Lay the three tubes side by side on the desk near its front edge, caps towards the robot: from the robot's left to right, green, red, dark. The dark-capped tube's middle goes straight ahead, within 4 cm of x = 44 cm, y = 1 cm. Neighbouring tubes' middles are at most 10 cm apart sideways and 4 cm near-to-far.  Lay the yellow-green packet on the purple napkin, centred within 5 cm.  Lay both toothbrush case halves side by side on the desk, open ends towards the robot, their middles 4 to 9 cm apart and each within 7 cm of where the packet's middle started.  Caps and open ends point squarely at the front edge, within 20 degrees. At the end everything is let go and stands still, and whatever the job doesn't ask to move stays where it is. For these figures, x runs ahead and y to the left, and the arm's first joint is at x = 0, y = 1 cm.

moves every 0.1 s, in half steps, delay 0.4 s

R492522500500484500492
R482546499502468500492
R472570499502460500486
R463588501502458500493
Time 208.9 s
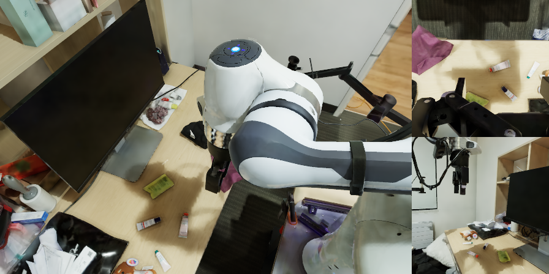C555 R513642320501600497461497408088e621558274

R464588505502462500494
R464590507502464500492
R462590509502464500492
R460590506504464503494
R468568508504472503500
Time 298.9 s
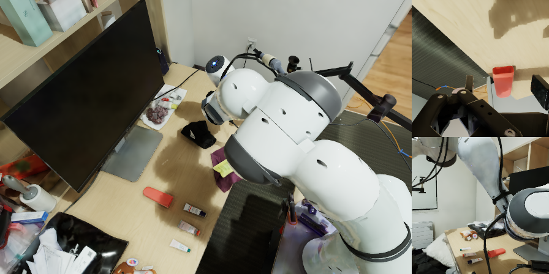C555 R548709435542587526448499586070e535590319

R535522560499496496500
R532520557
R525520548
R520518543
R515518538
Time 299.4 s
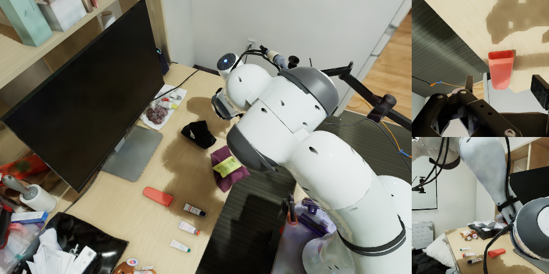C555 R557711444542587527447499585070e537594326

R513518535
R514518533
R514518533
R516518534
R512516531
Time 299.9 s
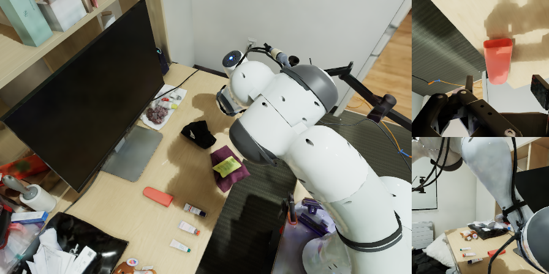C555 R561712449542586527447499585070e539596330

R509516526
R504514521
R502514519
R502514519
R502514519
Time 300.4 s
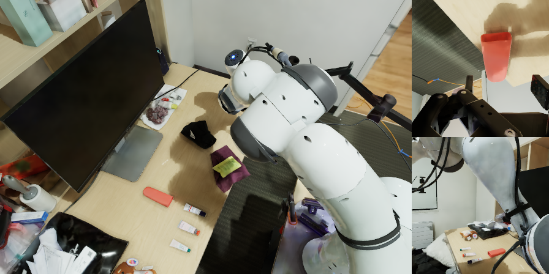C555 R564713451543586527446500584070e540597332

R505512515
R504508511
R503504507
hold
R498496498
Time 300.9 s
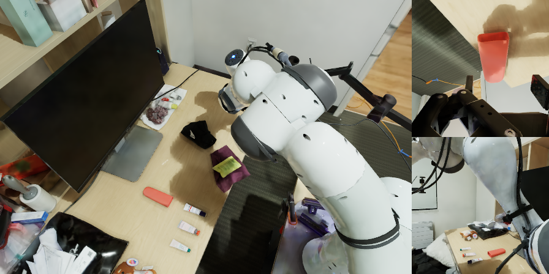C555 R563714452542586528446500584070e540598333

R499496496
R501496494
R502498492
R502498492
R502498492
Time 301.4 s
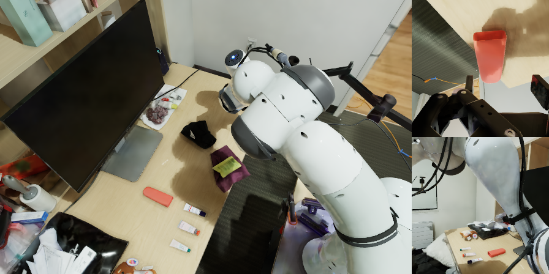C555 R564715454543586528445500583070e540600335

R502498492
R501498494
R499496494
R499496496
R499496496
R499496496
R499496496
R499496496
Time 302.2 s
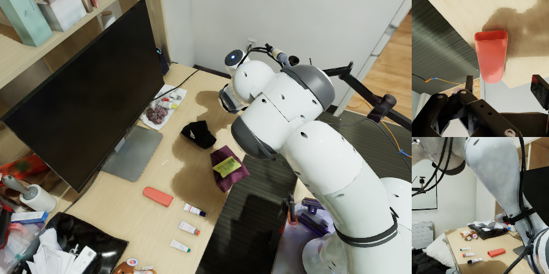C555 R564715454543586528445501584070e540600335

R499498496
hold
hold
hold
hold
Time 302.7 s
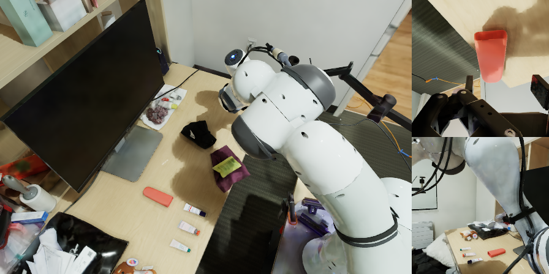C555 R564714454543586527446500584070e541600335

hold
hold
hold
R506516503500502498500
R511534506500504498500
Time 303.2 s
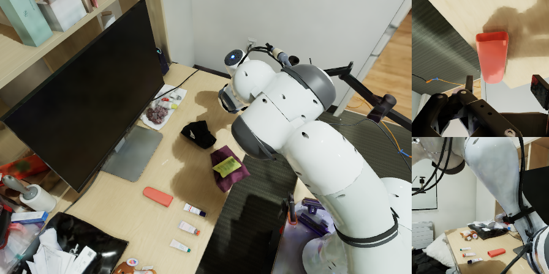C555 R564715453543586527446501584070e540600335

R520554512500506498500
R525572519500506498500
R528578526
R528576536
R521564541
R512556543506498503500
R503542539505498505500
R497532534505498505500
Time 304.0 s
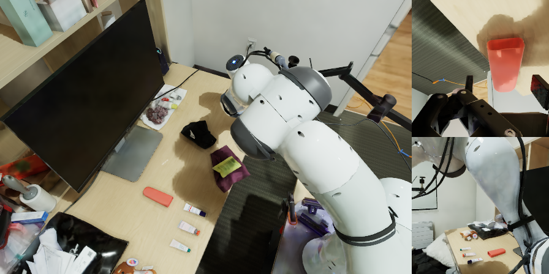C555 R569722451546586524449504586070e540603337

R494526531505498505500
R492524529505498505500
R493524527505498505460
R495524526505500505460
R498522522504500503460
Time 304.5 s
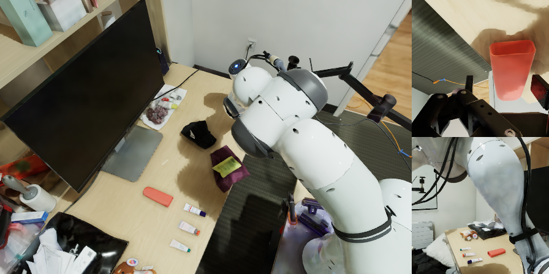C555 R571726453546586524449504586070e541607340

R501516516502498500460
R500510512502498500460
R497504504500498500461
R498504500500498500461
R499504496498498500461
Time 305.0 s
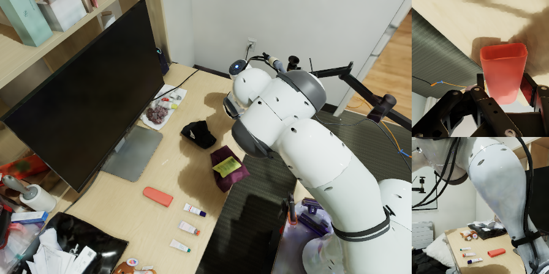C555 R570729456545586526449501586040e541609341

R501504496
R501504496
R501504496
R501504496
R492482488
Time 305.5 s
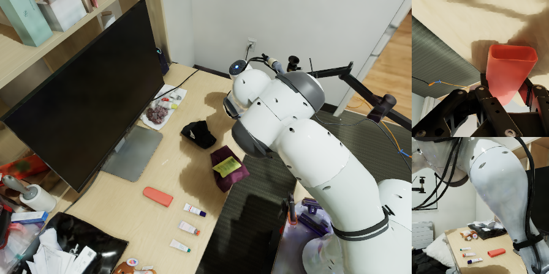C555 R570729457544586526449500586040e541610341

R483460480
R467428471
R452396462
R463404458
R483424454496506499490
R503452456494506499490
R516468462494506499490
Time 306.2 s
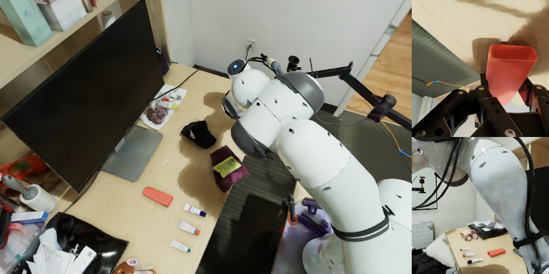C555 R567726458544585528447499585040e541609340

R519474467494506497490
R516474471494506497490
R509474473496504499490
R502476480
R498484487
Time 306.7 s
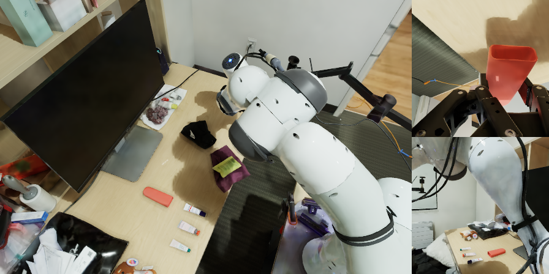C555 R562719456543586529447498585040e539604336

R499494494
hold
R503504505
R501506506
R500504508
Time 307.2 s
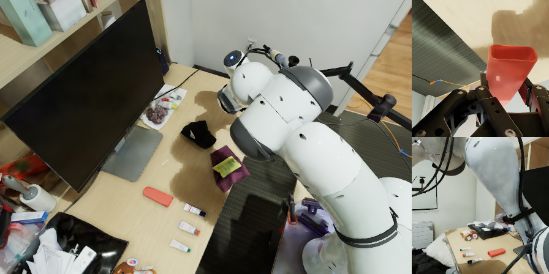C555 R564715452543586526448501586040e540600334

R498504508
R498504508
R498504508
R498504508
R498504508
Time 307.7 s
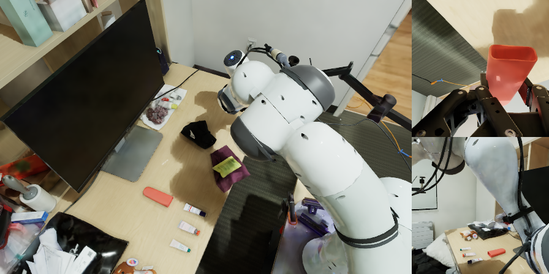C555 R564715451544586525449501586040e540599334

R498504508
R498504508
R498502508
R501502506
R501500504
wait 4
R484492487
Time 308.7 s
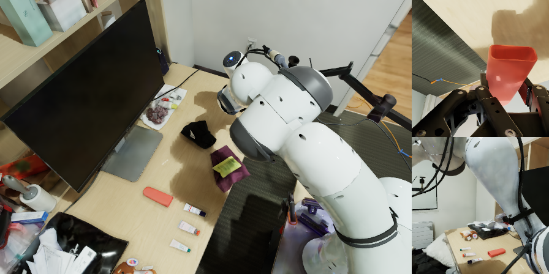C555 R564716452544586526449501586039e539600334

R467484469
R449476449500498500490
R434466432500496500490
R445466428498496500490
R447464416496484499490
R450462411494472501490
R461466419496472501490
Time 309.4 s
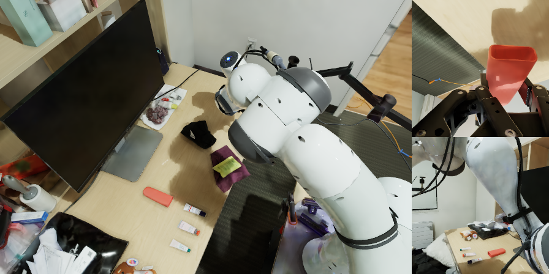C555 R558714451544585528447499585039e538599331

R458466414493464503490
R453466409493458503490
R461472417493464503490
R456474412491462502490
R451476409491458502490
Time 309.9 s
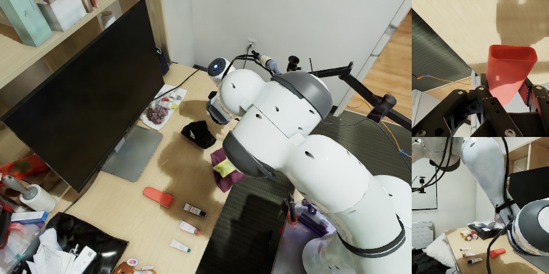C555 R547709442541584535436499577039e535593321

R459480419493462503490
R456484412493460503490
R453486409494456501490
R461488417494462501490
R456490414492462500490
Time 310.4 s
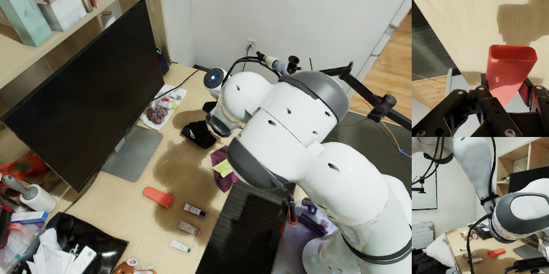C555 R536706432532584544420499559039e536585312

R452490411492458500490
R460490421494462501490
R457492416494460501490
R454492414494458501490
R462492423494462501490
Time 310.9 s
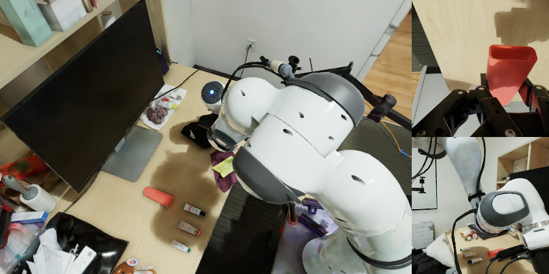C555 R526705423522584549409500541039e537581306

R459492419494460501490
R455492418494456499490
R464492426494462499490
R460492421494460499490
R453492417494458499490
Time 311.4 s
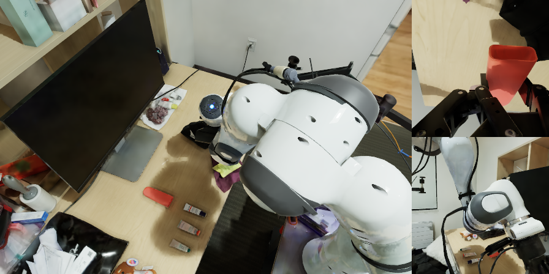C555 R514705411509585553401500516039e539577300

R462492425494464501490
R458492421494460501490
R451494415494456499490
R460494423494462499490
R455494418494460499490
